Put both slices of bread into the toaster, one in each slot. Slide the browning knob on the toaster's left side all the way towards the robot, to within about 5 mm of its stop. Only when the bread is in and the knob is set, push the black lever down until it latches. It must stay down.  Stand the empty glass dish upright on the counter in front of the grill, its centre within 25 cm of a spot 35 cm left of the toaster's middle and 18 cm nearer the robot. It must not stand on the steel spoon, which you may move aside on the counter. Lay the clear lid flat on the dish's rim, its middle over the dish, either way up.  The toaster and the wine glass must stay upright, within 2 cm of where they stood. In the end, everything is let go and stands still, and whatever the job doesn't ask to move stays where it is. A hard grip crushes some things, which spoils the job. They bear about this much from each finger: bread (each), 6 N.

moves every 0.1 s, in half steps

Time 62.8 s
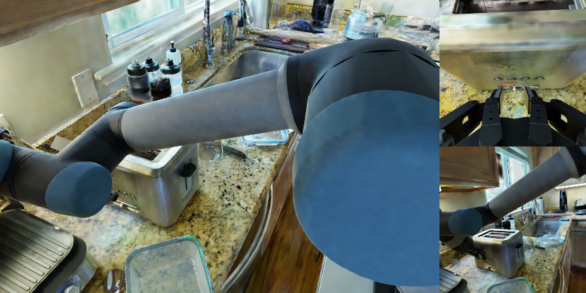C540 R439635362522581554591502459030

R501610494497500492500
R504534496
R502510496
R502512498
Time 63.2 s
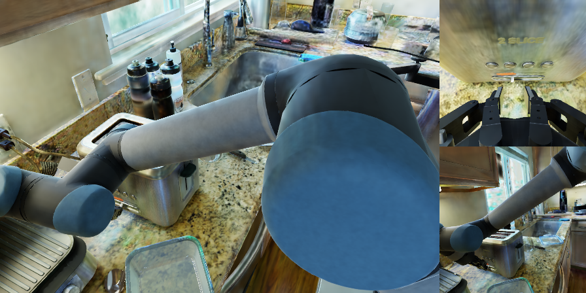C540 R439643362524581554591500459030

R502510498
R502510498
R502508498
R502506498
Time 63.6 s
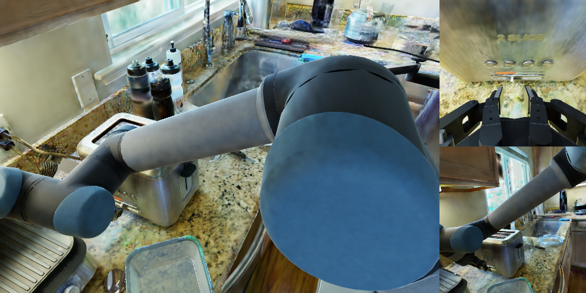C540 R439644362524581554591500459030

hold
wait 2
R503508508
R509514517
R509514517
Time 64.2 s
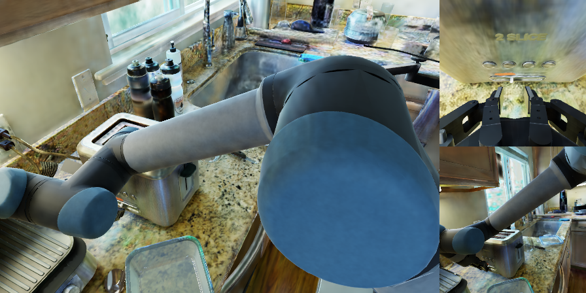C540 R440646363524581554591500459030

R512514517
R516516518
R525512510
R530502499
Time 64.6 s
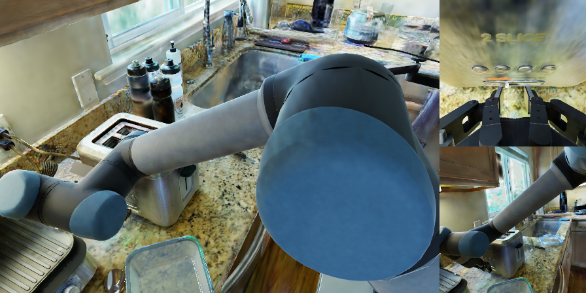C540 R444649365525581553591499459030

R522494496
R523492494
R523492494
R523492494
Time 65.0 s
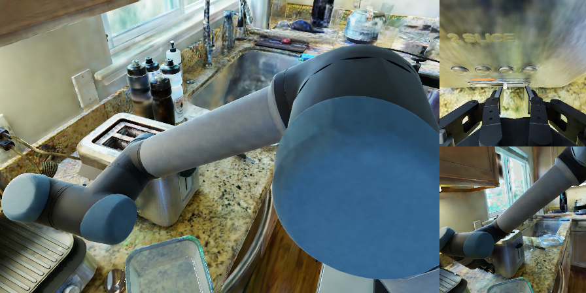C540 R448649363525581553591499459030

R521492494
R525490492
R521490492
R521490492
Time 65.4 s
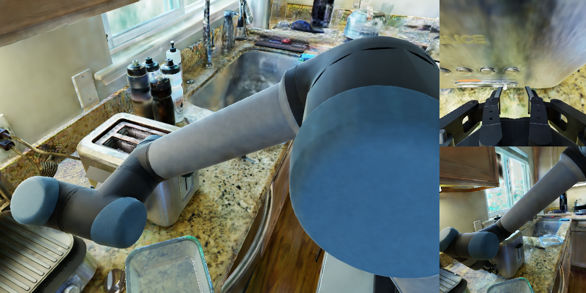C540 R452649362525581553591499459030

R523490490
R521490492
R508490497
R500490500
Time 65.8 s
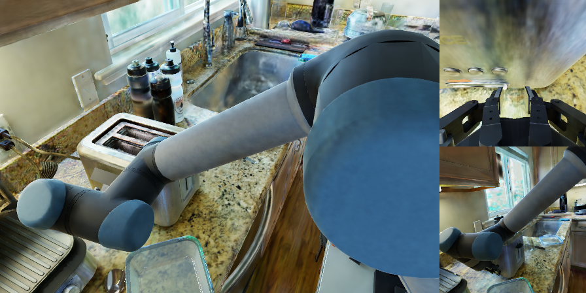C540 R455649360525581553591499459030

R491474485
R483458468
R514438459498486502495
R552430463494470503495
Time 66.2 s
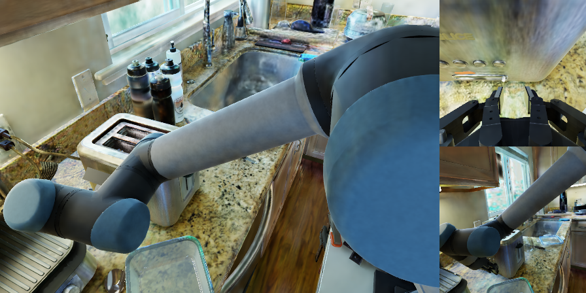C540 R456643355522581554593498464028

R580424465492458503490
R578424465492458503495
R580426465494460503490
R579426467494460503495
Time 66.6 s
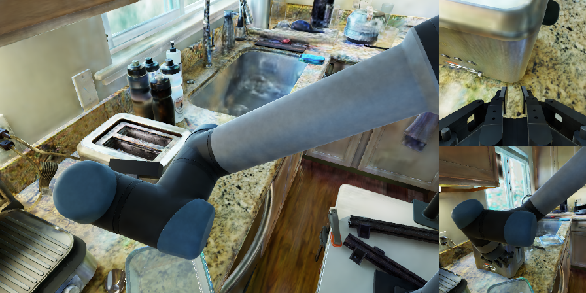C540 R471631348507585553599498490017

R581428467494460503490
R581428467492460503495
R552452481496476502495
R521476494498490502500
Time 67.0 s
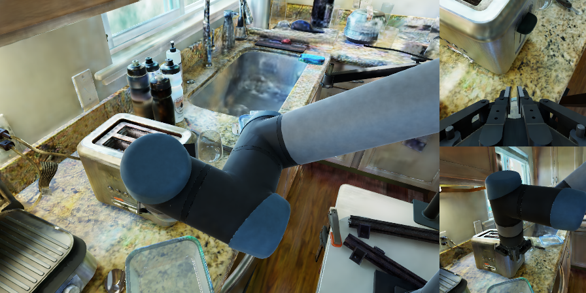C540 R483621342495587550599499511010

R500494504
R500494504
R502494504
R502494502
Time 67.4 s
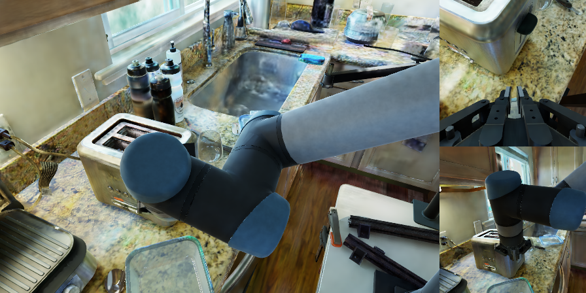C540 R483621343495587549599500511010

R500496502
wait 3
R500498502
R501500506498496498500
R503500512495490493500
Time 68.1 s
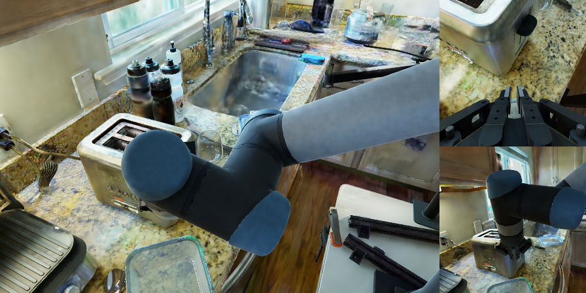C540 R483621343495587549599499512010

R504502520493482491500
R506502527491478489500
R507502531489474489500
R509500535485470487500
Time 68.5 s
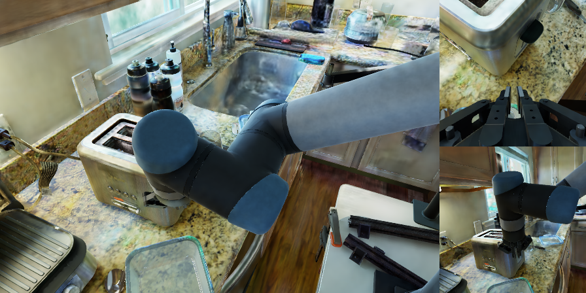C540 R484621348495590542596493526010

R509498537485464489500
R510498541485460491500
R510496541485458493500
R512496543485458493500
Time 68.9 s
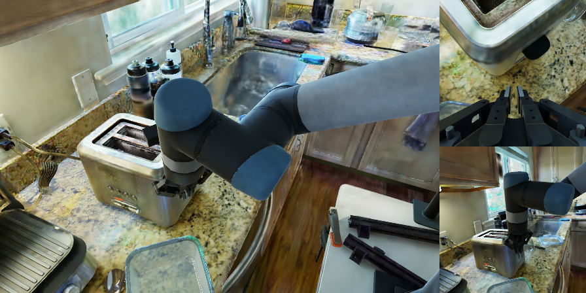C540 R486621356491594532586491550010

R512492543486456495500
R512490543488456497500
R512488543490456501500
R512486541492458503500
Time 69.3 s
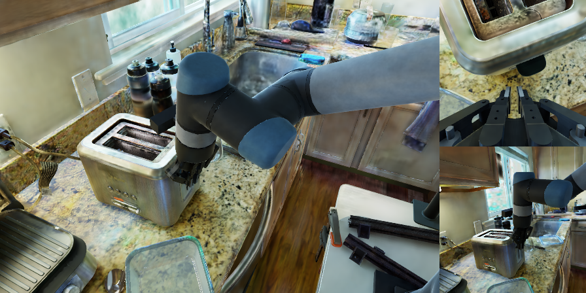C540 R489619364485597521569494573010

R512484539494460503500
R511484535496462504500
R511486533495466506500
R509486529497472506500
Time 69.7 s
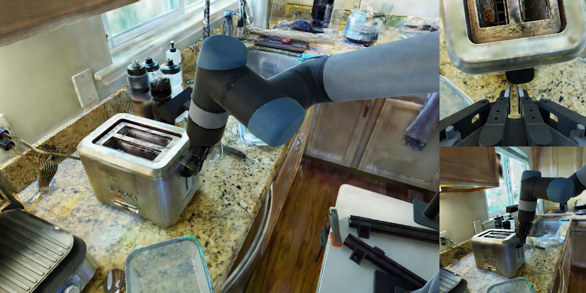C540 R491617370479597514550499587010

R508486525499478506500
R505488516500482504500
R501492510500488504500
R500496504
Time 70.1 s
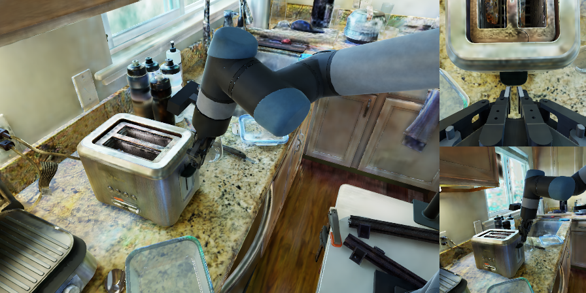C540 R492616373475596511541500591010

hold
hold
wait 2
R494510503
R488518505
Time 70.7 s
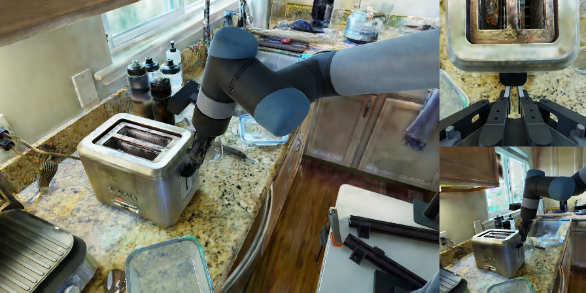C540 R491616374475596511541500591010

R483526509
R486528505
R490532503
R494528501
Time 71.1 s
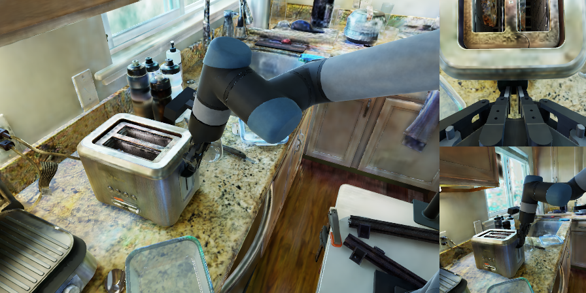C540 R489621375474596512541500591010

R496530500
R498534498
R500530496
R500532496
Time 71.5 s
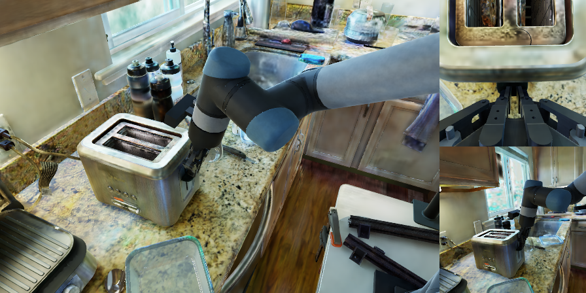C540 R489625375474596512541500591010

R500534496
R500532496
R500532496
R500536496
